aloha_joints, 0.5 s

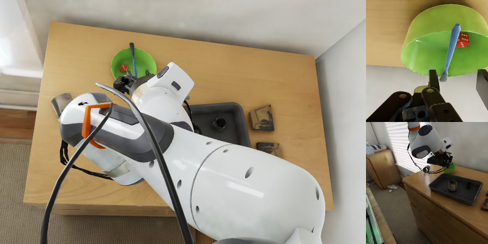R joints -49 45 46 -131 14 207 -52, 654 -44 97, 67 14 -73, -20 98 0, 41. Camera 287 4 850, 32 -20 -93, 4 -97 23
[-0.859, 0.788, 0.804, -2.294, 0.246, 3.619, -0.908, 0.46]

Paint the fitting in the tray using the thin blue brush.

[-0.806, 0.888, 0.760, -2.214, 0.219, 3.651, -0.922, 0.22]
